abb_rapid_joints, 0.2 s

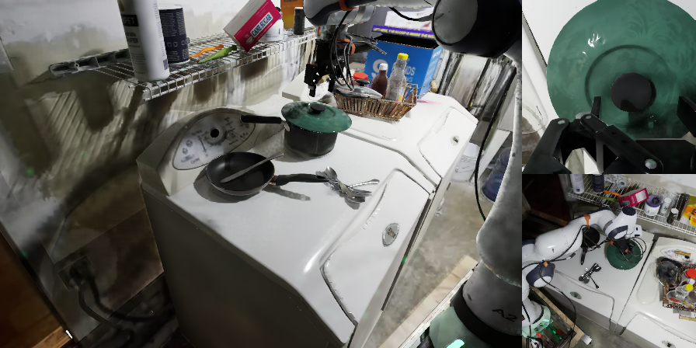R joints -11 22 -7 -84 3 108 -15, 649 -198 190, 0 0 -100, 5 100 0, 79. Camera 13 533 548, 64 -50 -58, -60 -80 2
MoveAbsJ [-11.2,21.7,-7.2,-84.5,2.9,108.1,-14.9], vmax, fine, tool0;
g_MoveTo 78.6;

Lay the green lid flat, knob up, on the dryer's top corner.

MoveAbsJ [-11.2,22.4,-7.2,-85.1,3.0,109.4,-14.9], vmax, fine, tool0;
g_MoveTo 78.2;
